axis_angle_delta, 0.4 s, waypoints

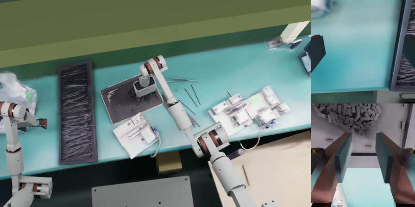R 573 -78 34, 0 0 -100, 30 -95 0, 26. L 469 400 99, 1 -1 -100, 1 -100 1, 78. Camera 136 -65 1342, 30 -4 -95, -11 -99 1

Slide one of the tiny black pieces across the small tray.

right position: -0.2 -0.4 -1.0; rotation: 0.61 0.72 0.34 0.1; gripper: 2.6
left position: 0.1 0.3 0.1; rotation: 0.06 0.02 1.00 0.1
